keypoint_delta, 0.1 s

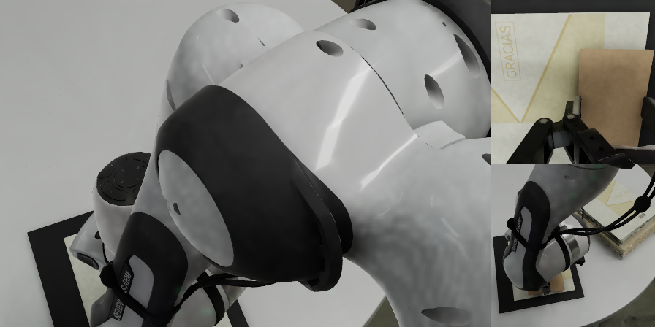R -107 1008 408, 2 100 -3, 34 -3 -94, 62. Camera 1032, 0 84 55, 100 0 0

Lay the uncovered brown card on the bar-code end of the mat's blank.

R492506509501498492494502519
